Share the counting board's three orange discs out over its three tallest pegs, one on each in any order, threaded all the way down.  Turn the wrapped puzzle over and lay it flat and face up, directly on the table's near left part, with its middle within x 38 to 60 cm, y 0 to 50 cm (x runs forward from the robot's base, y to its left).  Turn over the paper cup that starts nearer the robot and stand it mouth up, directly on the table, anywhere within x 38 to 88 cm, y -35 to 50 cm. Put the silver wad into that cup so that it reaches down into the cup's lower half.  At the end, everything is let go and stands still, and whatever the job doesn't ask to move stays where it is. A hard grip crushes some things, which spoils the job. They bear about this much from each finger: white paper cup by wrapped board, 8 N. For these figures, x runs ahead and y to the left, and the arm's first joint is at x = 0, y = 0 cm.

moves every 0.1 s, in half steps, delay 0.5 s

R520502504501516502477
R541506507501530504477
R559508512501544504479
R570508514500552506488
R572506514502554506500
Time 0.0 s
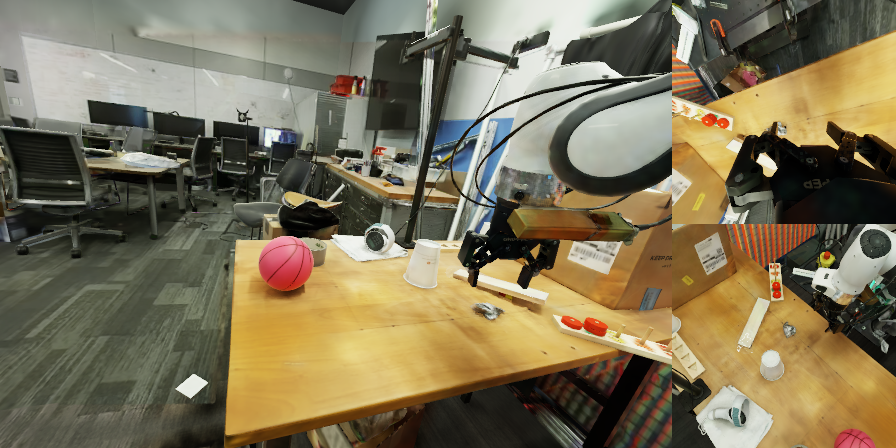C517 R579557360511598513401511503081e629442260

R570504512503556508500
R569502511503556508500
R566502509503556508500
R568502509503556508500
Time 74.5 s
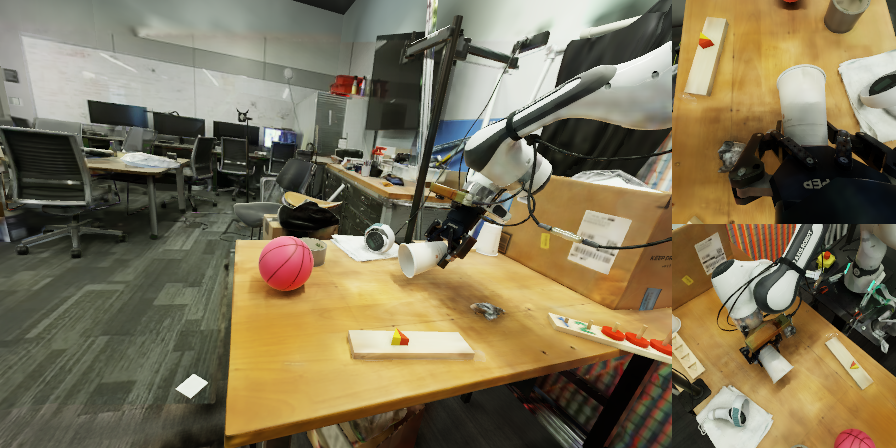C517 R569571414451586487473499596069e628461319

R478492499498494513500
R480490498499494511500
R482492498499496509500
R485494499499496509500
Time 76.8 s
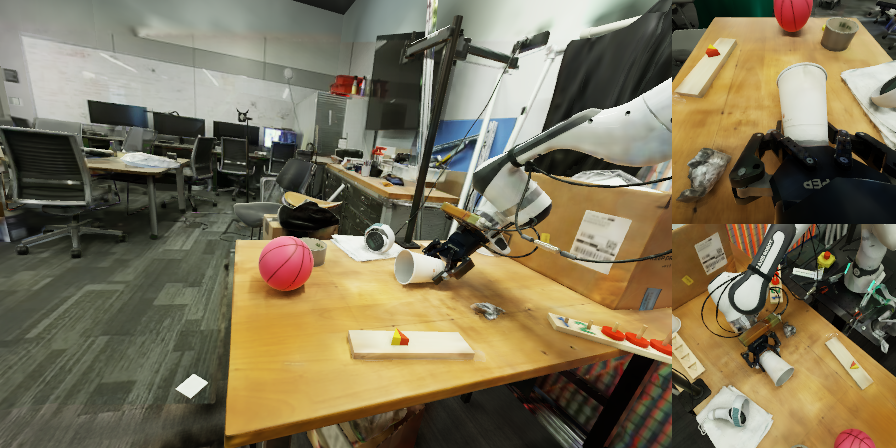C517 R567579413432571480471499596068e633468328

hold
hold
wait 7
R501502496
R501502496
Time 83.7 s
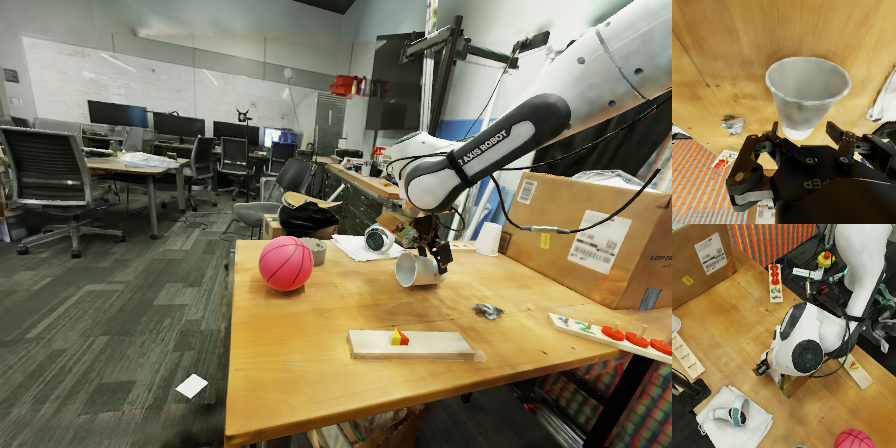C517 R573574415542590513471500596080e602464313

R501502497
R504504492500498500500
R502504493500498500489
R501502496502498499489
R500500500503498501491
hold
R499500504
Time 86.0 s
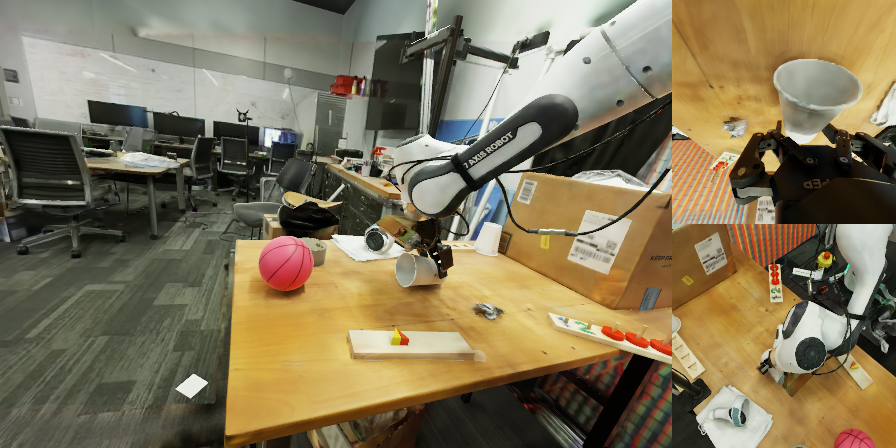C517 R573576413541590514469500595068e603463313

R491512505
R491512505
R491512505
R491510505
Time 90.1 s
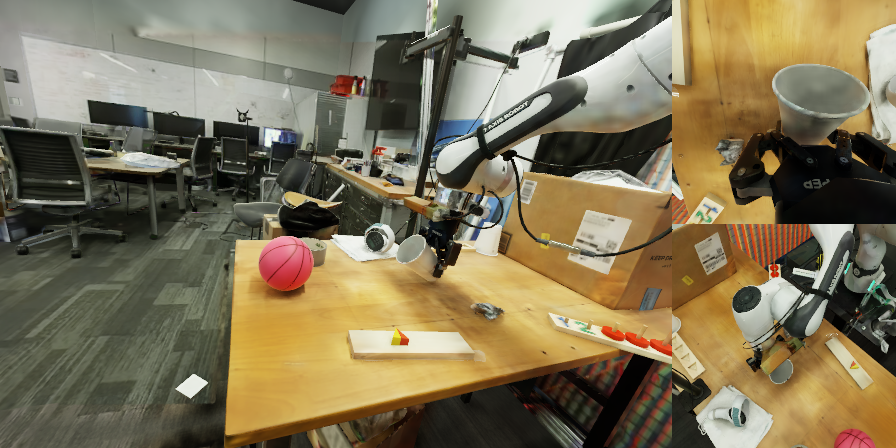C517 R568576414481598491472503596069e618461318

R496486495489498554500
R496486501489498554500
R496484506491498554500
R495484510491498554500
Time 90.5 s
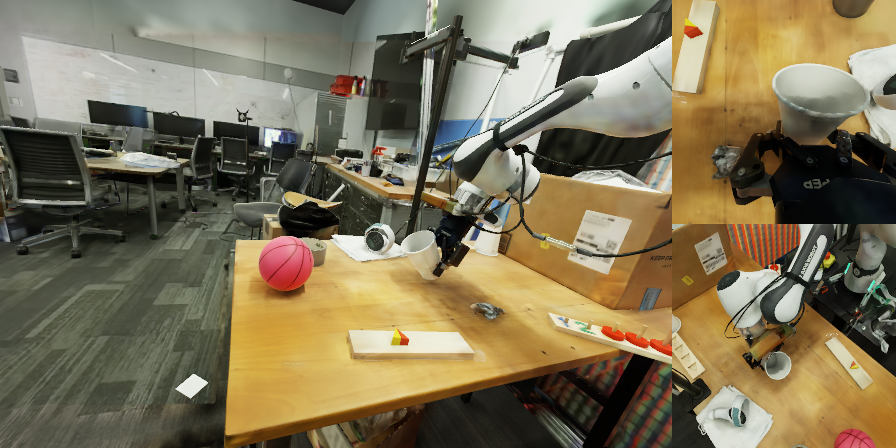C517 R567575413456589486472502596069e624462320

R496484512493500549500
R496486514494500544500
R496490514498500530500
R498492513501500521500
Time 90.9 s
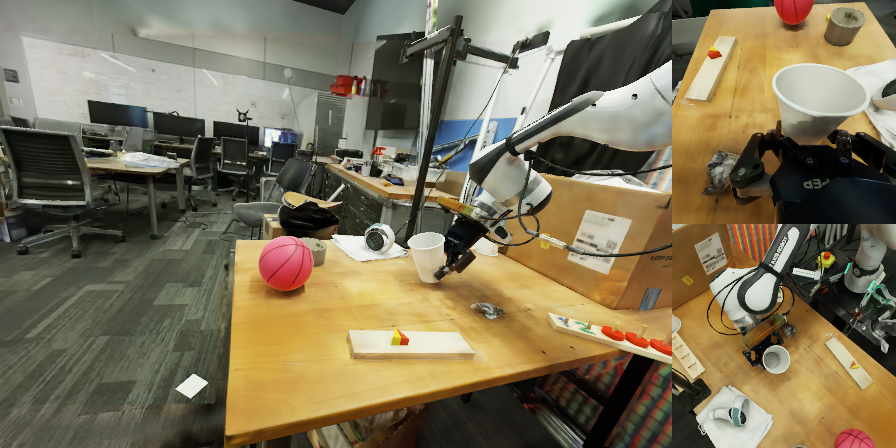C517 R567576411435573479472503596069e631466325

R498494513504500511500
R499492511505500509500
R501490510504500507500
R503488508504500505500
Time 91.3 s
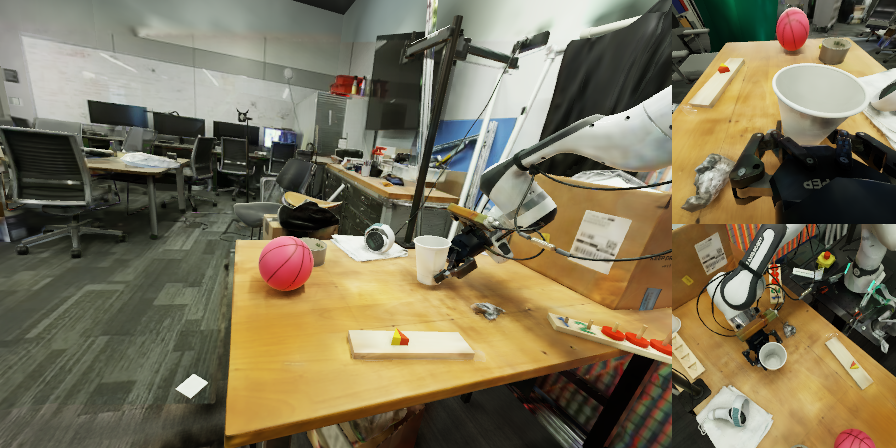C517 R566577411422557475472503596069e636471330

R505486509506500504500
R507484508506500504500
R507484508506500504513
R507484508505502503513
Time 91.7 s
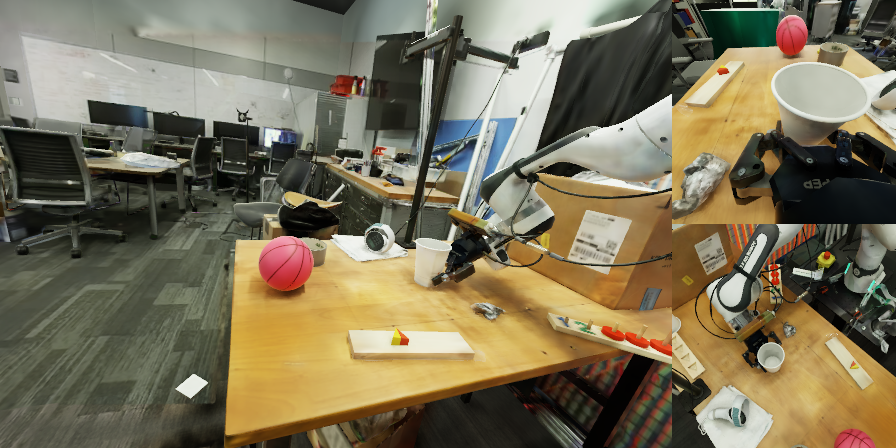C517 R565579411420554474471502596069e637474332

R506484506503502503511
R506488504
R504490501
R502494499
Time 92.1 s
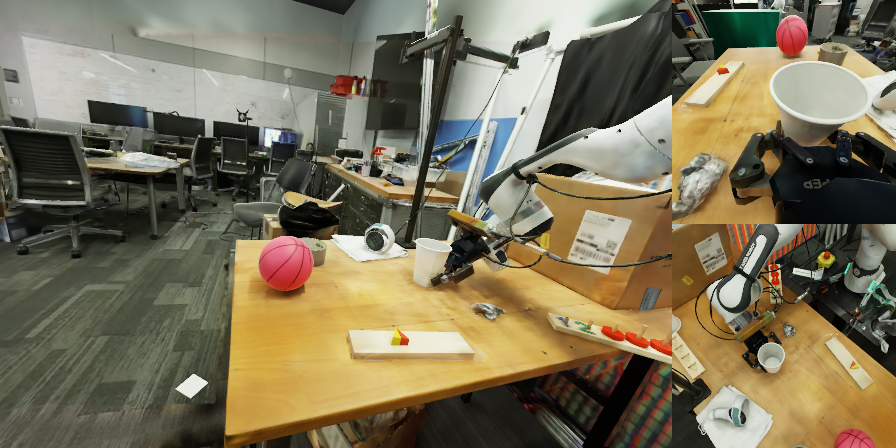C517 R565579412420553474471502596070e637474332

R499496496
R499496496
R501498496
R501498497
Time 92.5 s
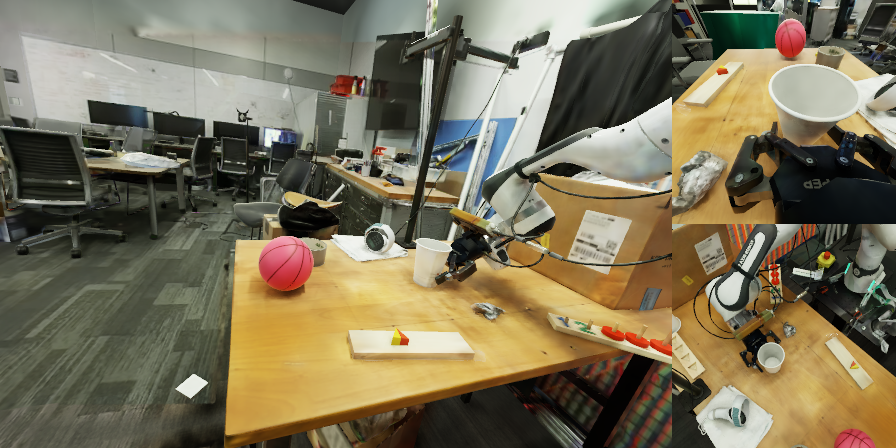C517 R566578413418552476472500596082e638474332

R501498497
R501500496
R501500496
R501502496
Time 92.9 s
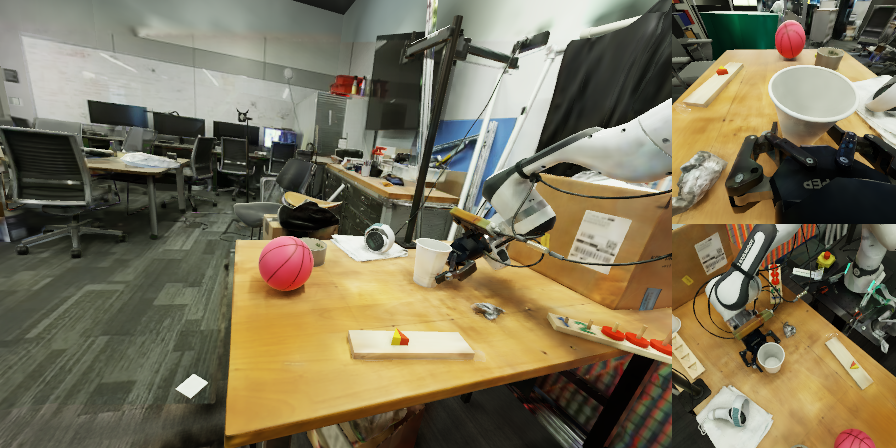C517 R566577413418552476471500596082e638474332

R501502496
R501502496
R501502496
hold
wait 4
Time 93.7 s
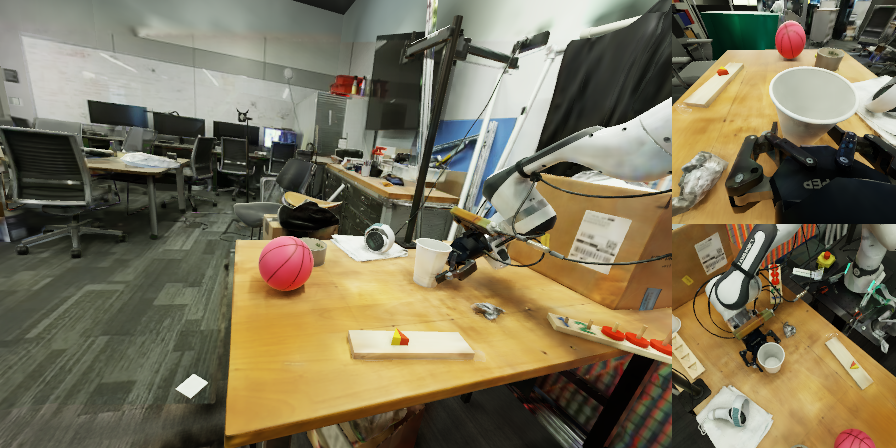C517 R566577413418552476471500596082e638474332

R523488507
R547474509
R561450511503500495500
R565432512503498491500
R554406509507498477500
R542388507509496463500
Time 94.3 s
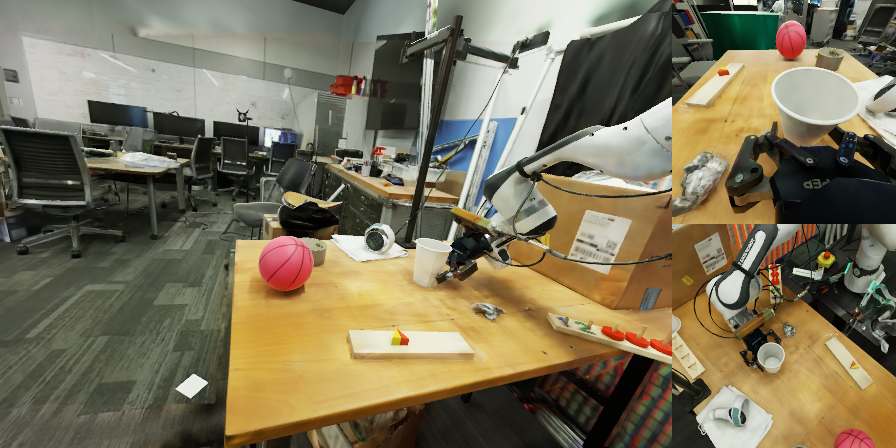C517 R566577412418553476472500596082e639473331

R532374502510496454500
R525368498511496450500
R535388471508500455471
R546412449506504462471
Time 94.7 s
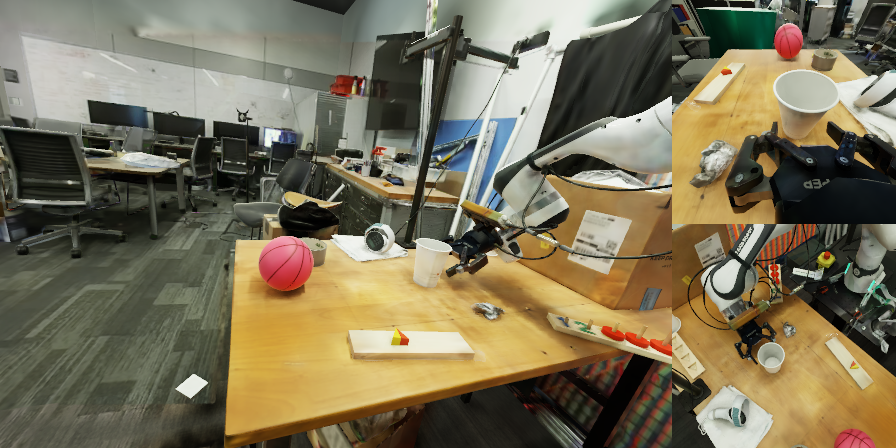C517 R575570415420556479473498596082e639469327

R559454423502506474473
R566486408500508481482
R565504404499508485491
R561516406499510485500
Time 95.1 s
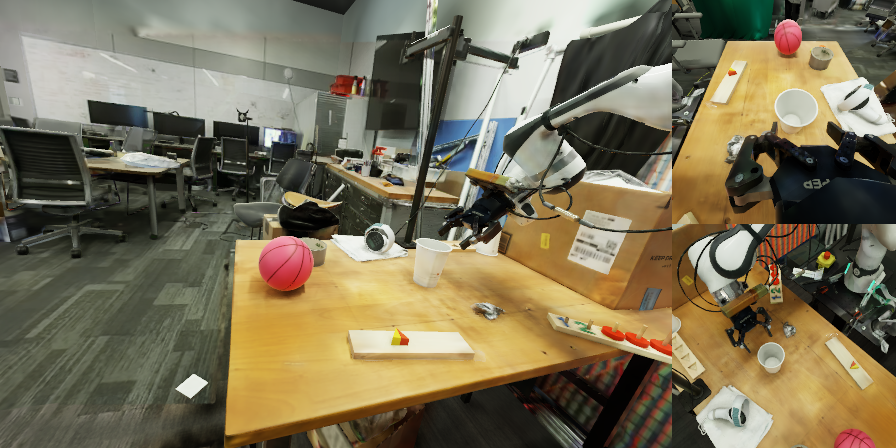C517 R578550417434573483472498596079e636459317

R557518407502510487500
R552518417504508488500
R548534423504508488500
R546550430506510487500
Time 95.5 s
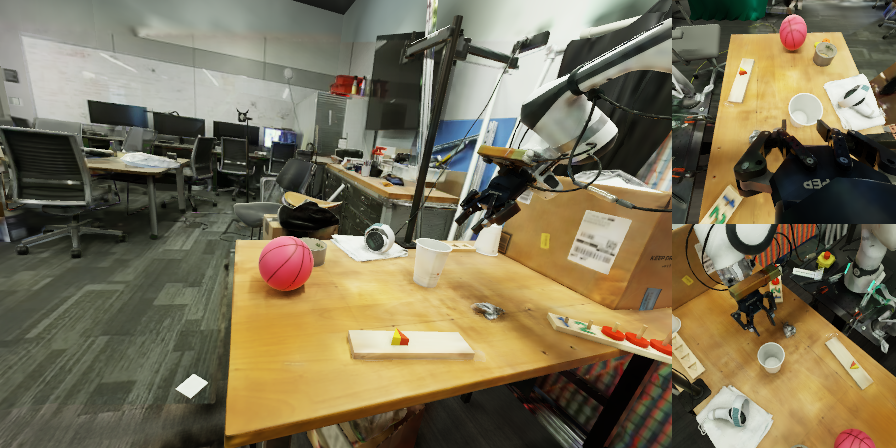C517 R585542406440579485476500597052e634450303

R537550447505506490500
R529566461506506492500
R521576476506506492500
R516582484506506494500
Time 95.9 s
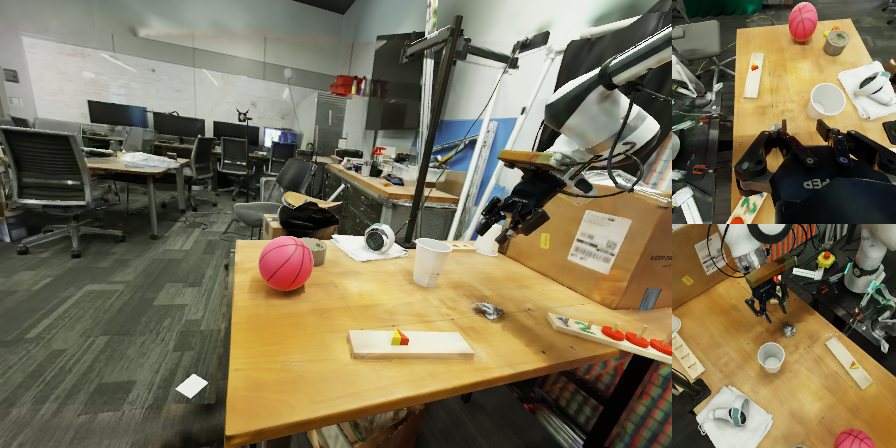C517 R592544394444582488481502598052e634445291

R510564492506502494500
R503556497505500496500
R499550503505500496500
R496548508505500496500
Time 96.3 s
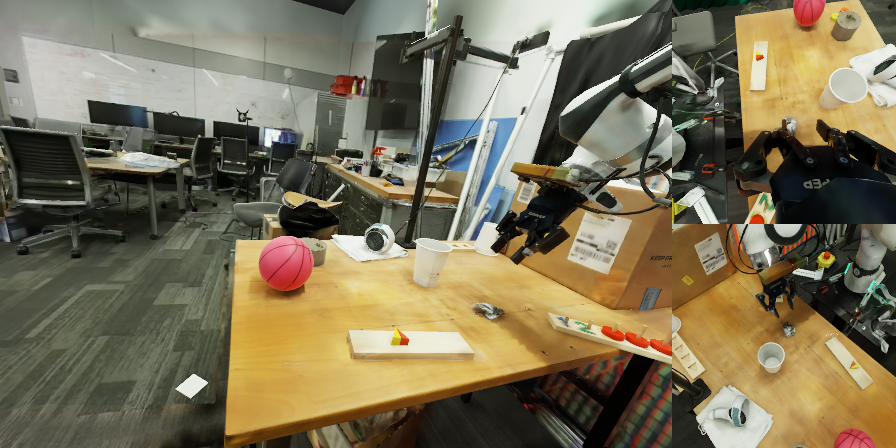C517 R597552386447584491486502599052e633443285

R496548508505498496500
R495544510
R494540513503498497500
R494536513
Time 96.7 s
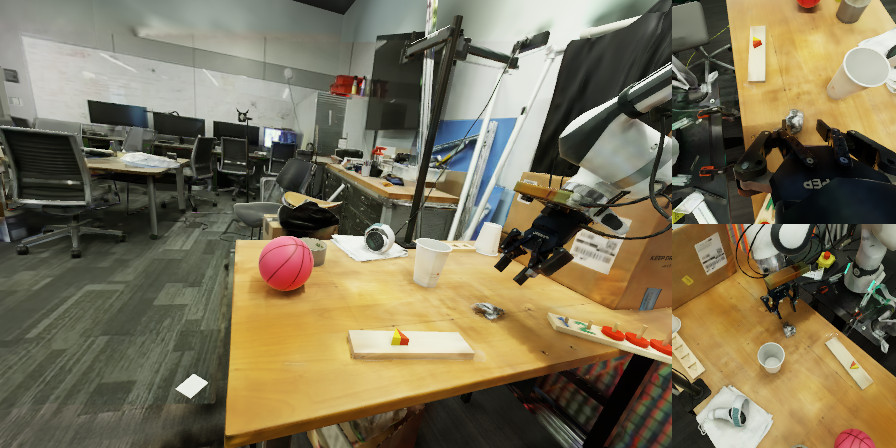C517 R599560383448585494490501599052e633443285

R494534513
R492534513
R492532515
R492526515504496499500
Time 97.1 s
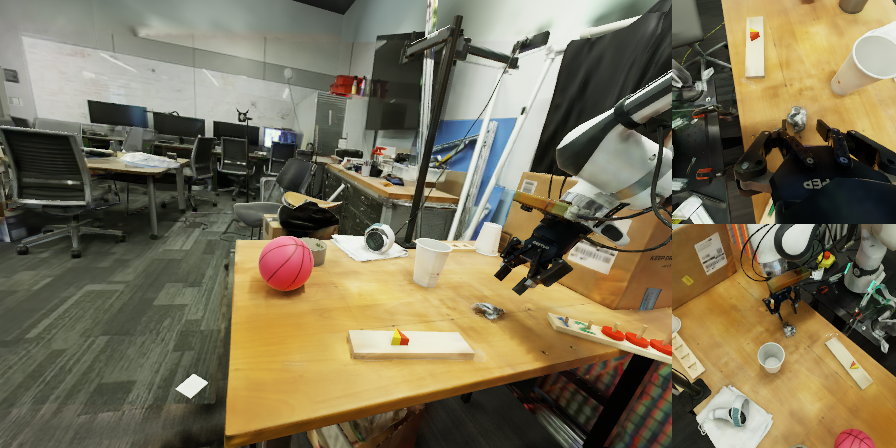C517 R600565382450586495492501600052e633443285

R492520515504496499500
R491516516504496499500
R491514516504494499500
R491514516504494499500
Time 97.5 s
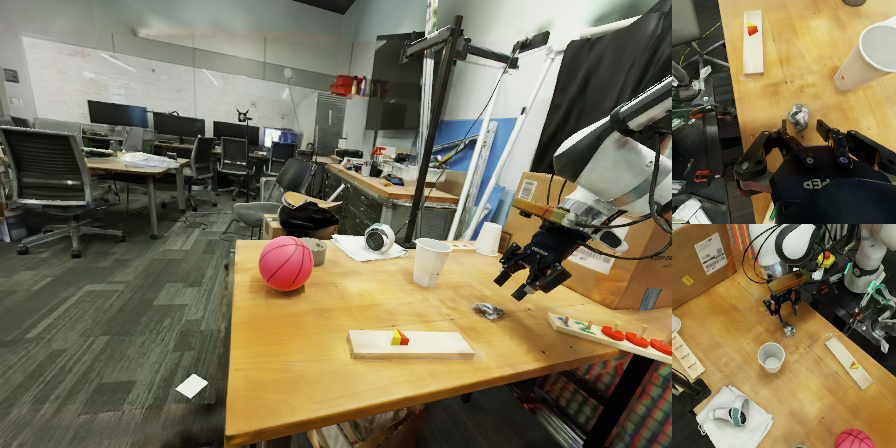C517 R600568382450586495493501600052e633444286

R491514516504494499500
R492512513
R494508513
R498504511
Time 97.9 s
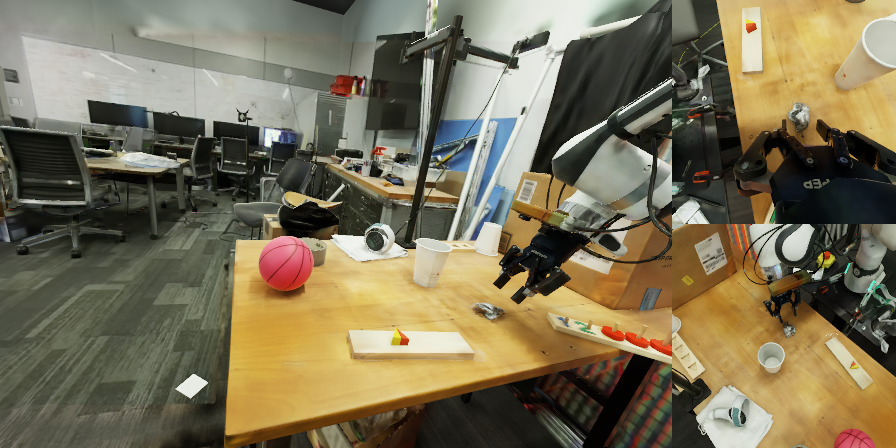C517 R600569382450587496493501600052e633444287

R499498511
R502498506
R503496503
R504498499
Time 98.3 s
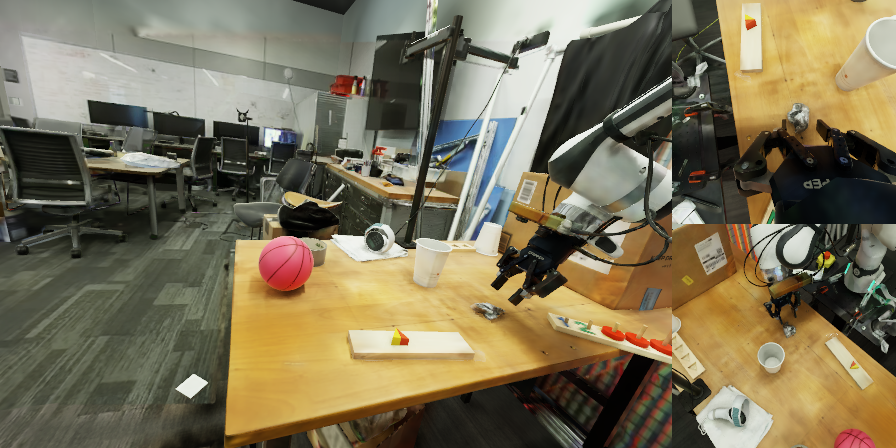C517 R599571382451587496491500600052e633444289

R503498497
R503498497
R501498496
R501498496
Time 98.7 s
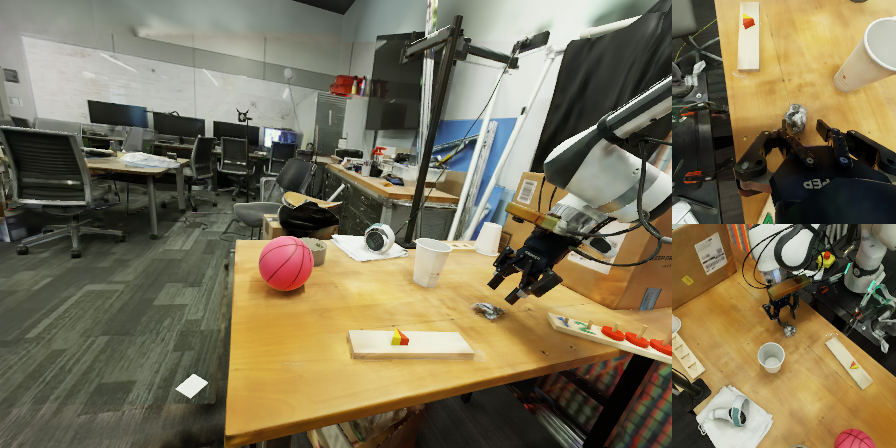C517 R598571384451587496491499600052e633445290

R501498496
R501498496
R501498496
R501498496
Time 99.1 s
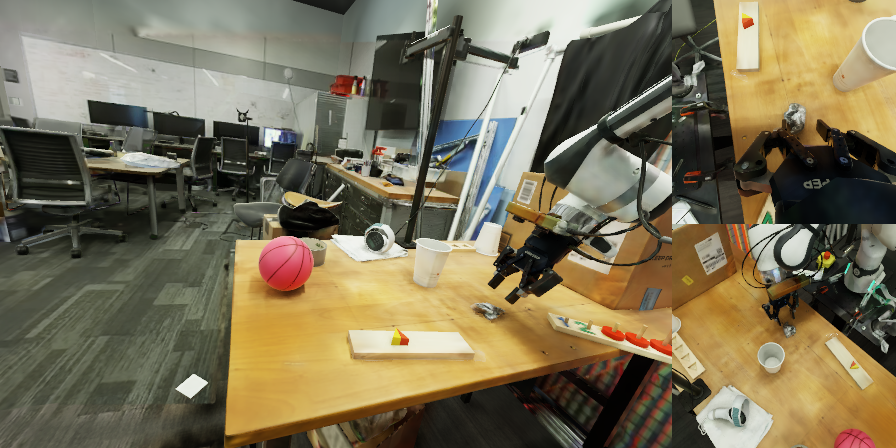C517 R599571384451587496491499600052e633445290

R499498496
R501498496
R501498496
R501498496
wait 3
R501516497500502500500
R503528497
R503532497
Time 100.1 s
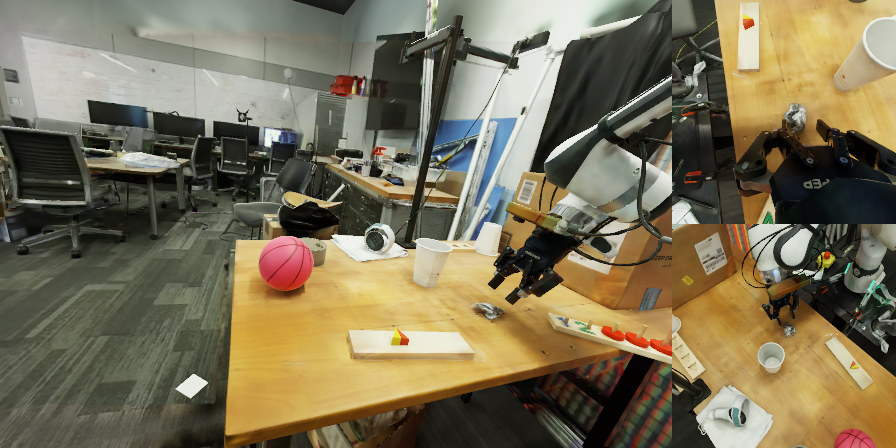C517 R599571384451587496491500600052e633445290

R504540501
R502542506502506499500
R501542510504506499500
R501536510504506499500
R499534511
R499532511
R498534511
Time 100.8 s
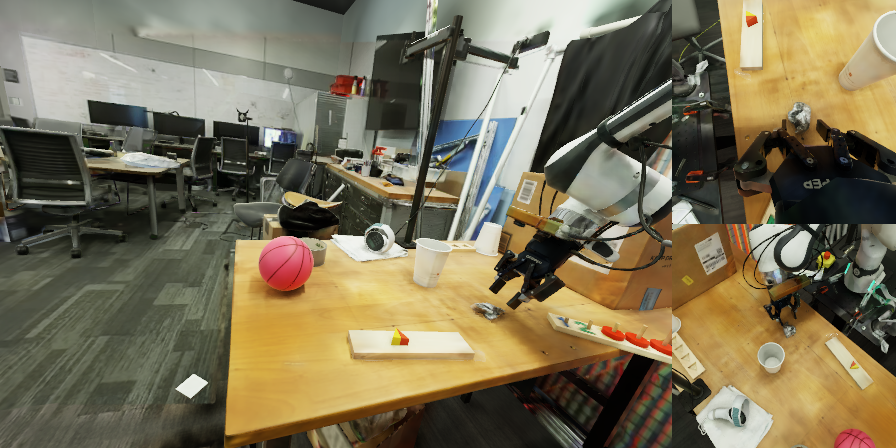C517 R599574382450587494490501600052e633445291

R497534509
R497530509
R497524509
R497520509
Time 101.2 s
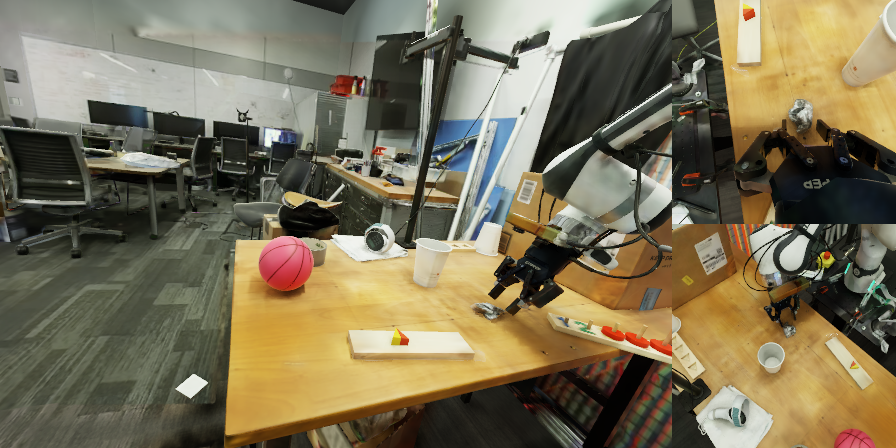C517 R600577382450587495491501600052e633446293

R498516511
R496514508
R497512505
R496506501
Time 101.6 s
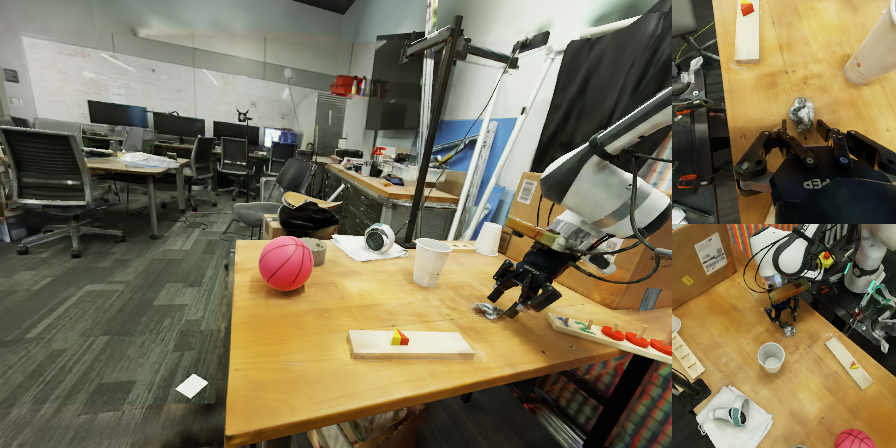C517 R600579382450587495491501600052e633446295

hold
hold
hold
hold
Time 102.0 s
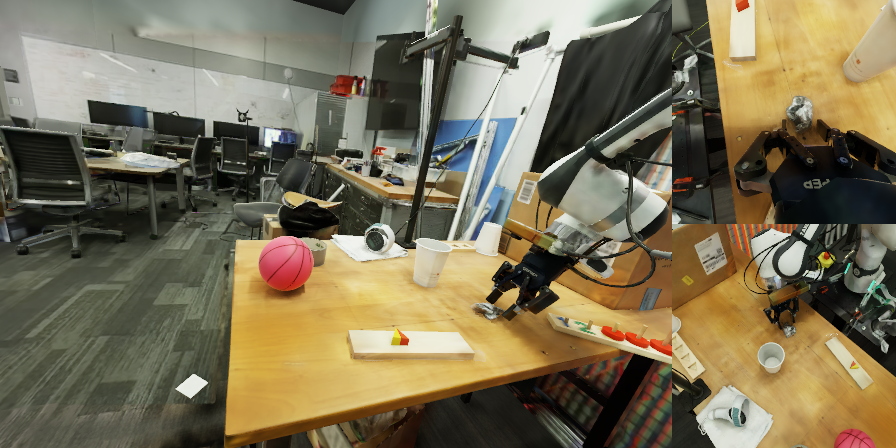C517 R600581383451587497493499600052e633446296

hold
hold
hold
hold
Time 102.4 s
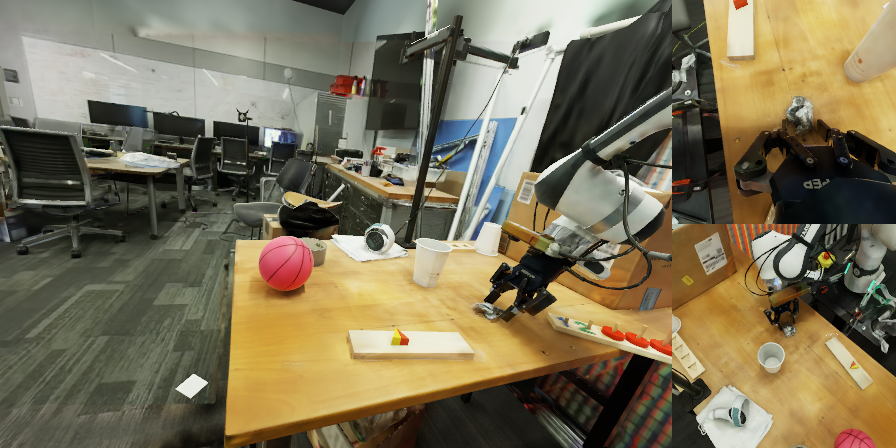C517 R599581383451587497493499600052e633447296

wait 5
R500498500500500500460
R500498500500500500460
R500498500500500500460
R499498498498500501460
R499500498498500501468
R501500497498500501468
R499500498498500501468
hold
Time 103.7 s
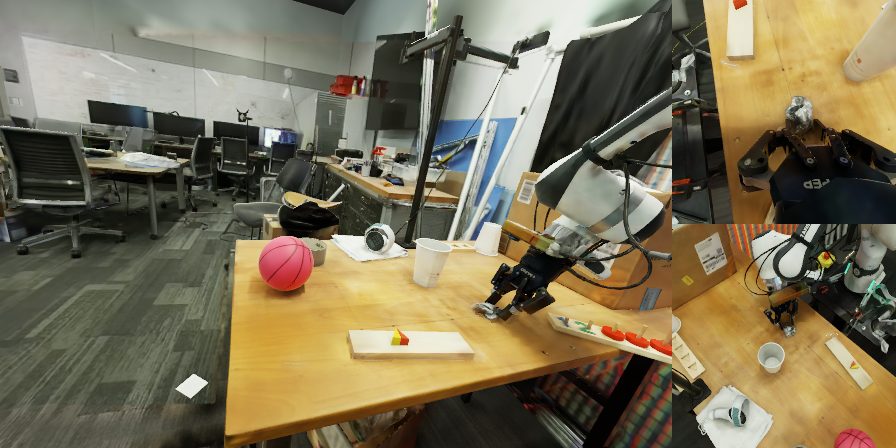C517 R599581384451587497493499600033e633447296

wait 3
R500478500
R500458500
R499432504500500494490
R498416507502500487490
R492400513501500472490
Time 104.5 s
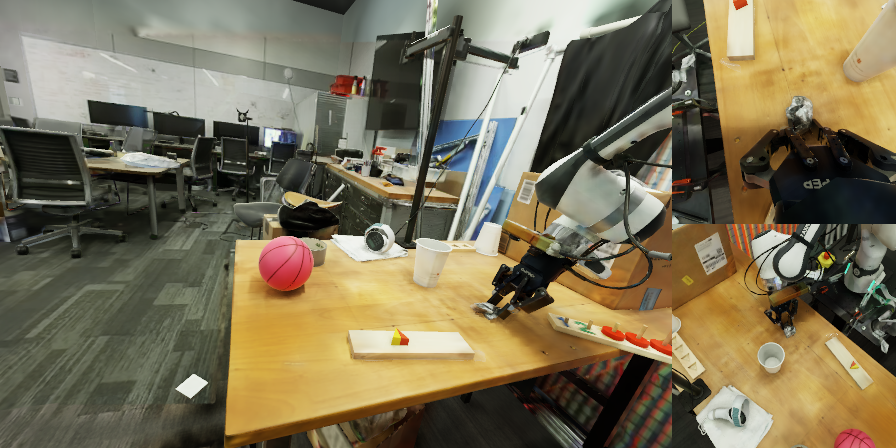C517 R599581383451587497493499600033e633446296

R486392515502500463490
R481386519504502454490
R478384522505502452490
R477386525504502450490
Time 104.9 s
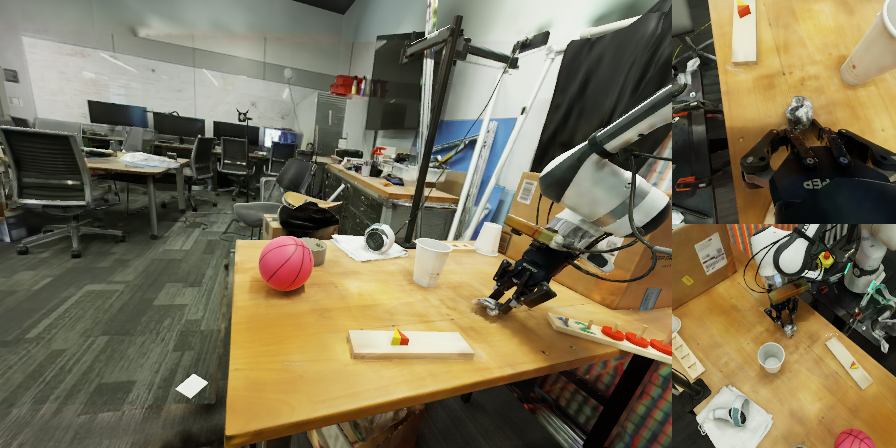C517 R599575384452587497492500600033e633445292

R476388529504502450490
R473402539504504450490
R465414548504504450490
R454434558504502450490
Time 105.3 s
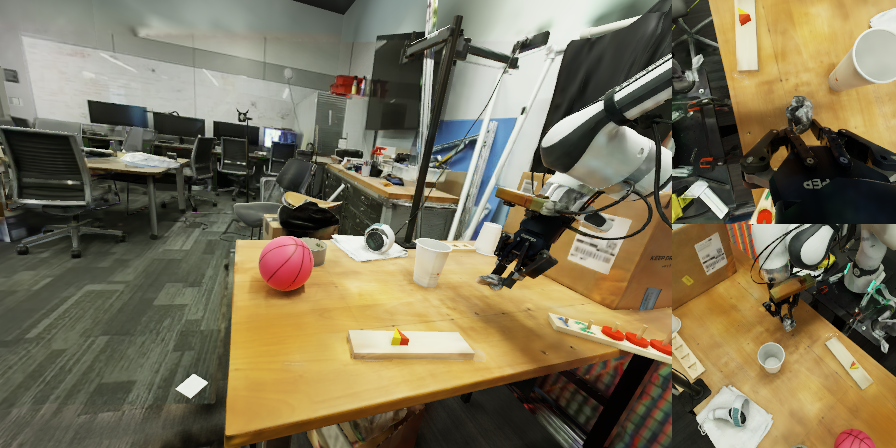C517 R597559386470595498491500600032e631443282

R441450570504502450490
R429476585503502453490
R420494595502502455490
R430508587499502466490
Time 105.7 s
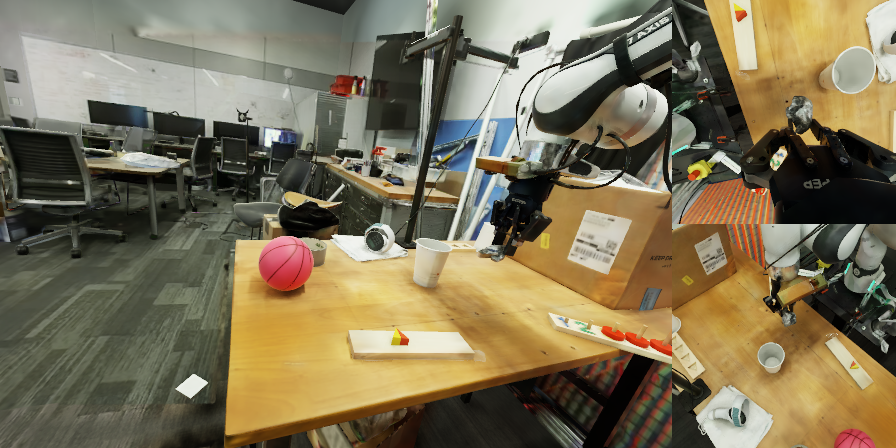C517 R594543388496600500492499600032e629442279

R428516588499502471490
R433516584499502473490
R434512579499502473490
R441512564500502481490
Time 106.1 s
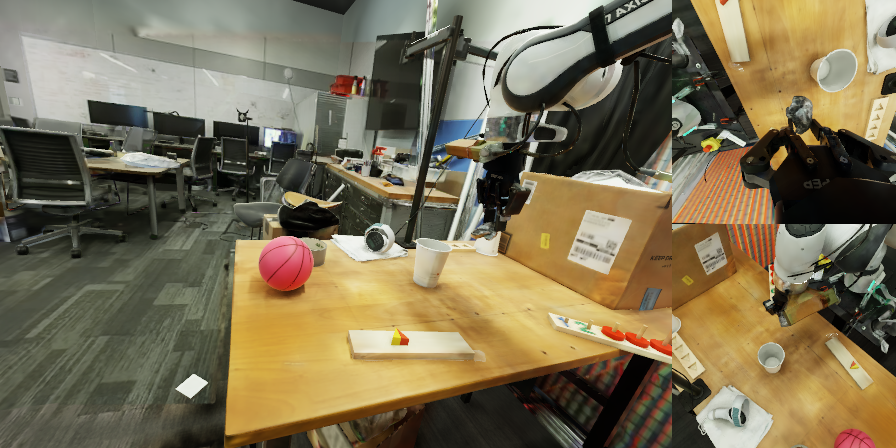C517 R587534394522597504491498600032e625444286

R447520556501502485490
R457524548500502487490
R463526542500500487490
R465526539500500487490
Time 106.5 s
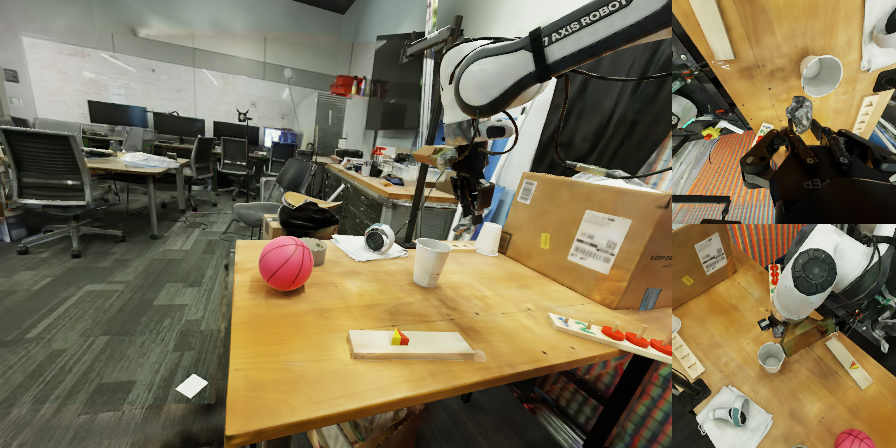C517 R580535403538592504492499600032e620450301

R468526536501500489490
R469524534501500491490
R471524533500500494490
R472522530500500494490
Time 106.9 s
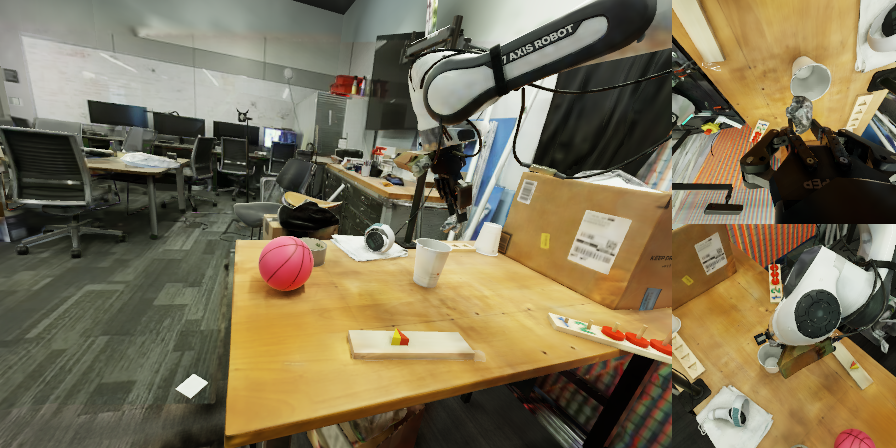C517 R576537407546589504492500600032e615456309

R474520530500500494490
R477518525
R480516522
R484514520
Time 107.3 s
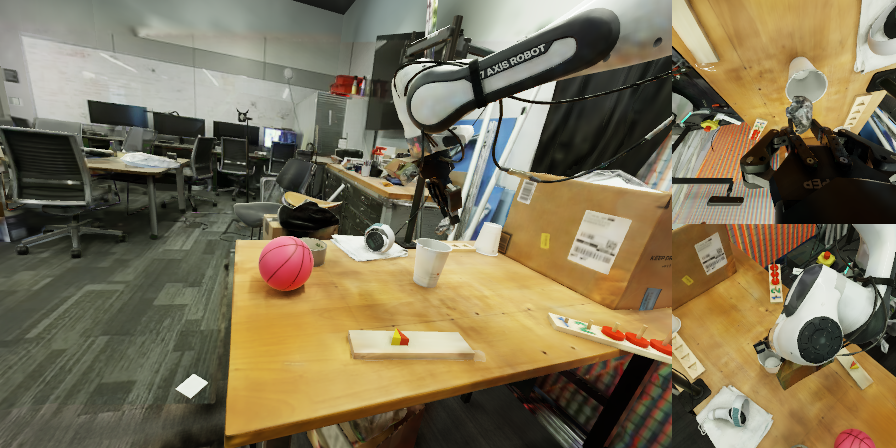C517 R573539410551586504492500600032e611460314

R486512520
R487510517
R488510515
R491510510
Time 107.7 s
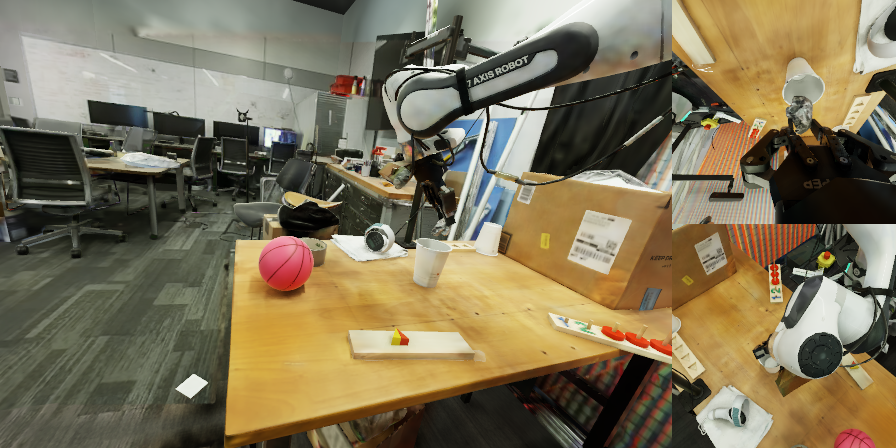C517 R572540411554584504493500600032e609463316

R493506504
hold
hold
R501496497
